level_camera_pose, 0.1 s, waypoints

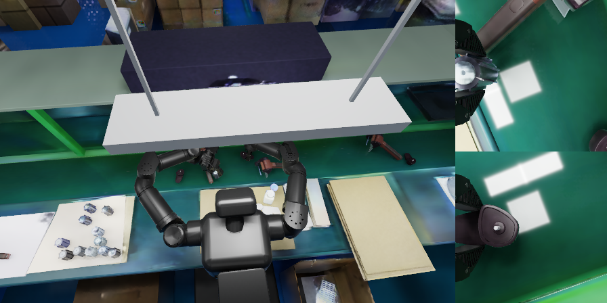R 135 1302 771, -1 100 0, 27 0 96, 46. L -88 1248 617, 9 99 8, 95 -6 -32, 45. Camera 1347, -1 85 53, 100 1 0
R534826443499600500527500596046 L478812404509599508595494468045

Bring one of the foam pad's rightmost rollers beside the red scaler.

R534825443500600501527500596000 L489817410501600501596500473000
